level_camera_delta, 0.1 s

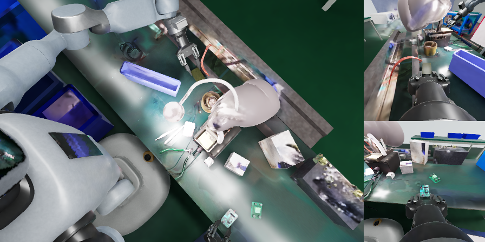R 166 989 -215, 48 70 52, 74 0 -68, 43. L 56 991 414, 39 67 -63, -85 0 -52, 41. Camera 1010, 0 98 19, 100 0 0

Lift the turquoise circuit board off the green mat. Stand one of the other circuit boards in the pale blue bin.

R500500500500500500472 L498500500500500500475
